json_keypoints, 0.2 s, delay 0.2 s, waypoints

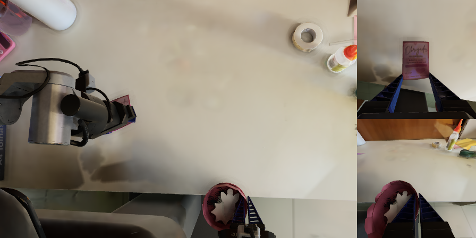R 38 -259 59, 84 1 -53, 1 -100 -1, 12. L 216 53 77, -1 -7 -100, 40 -92 6, 69. Camera 176 -210 842, 7 15 -99, 1 -99 -15
{"right": {"points": [-63.1, -260.7, 123.7, 38.2, -243.7, 59.6, 38.4, -275.2, 59.4]}, "left": {"points": [217.1, 62.1, 196.5, 234.0, 12.6, 79.7, 198.7, 94.4, 74.0]}}

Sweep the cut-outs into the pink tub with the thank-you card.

{"right": {"points": [-3.4, -269.3, 122.9, 98.4, -258.6, 59.5, 98.5, -278.6, 59.5]}, "left": {"points": [218.9, 107.1, 175.6, 242.4, 79.9, 58.5, 228.9, 127.6, 55.2]}}
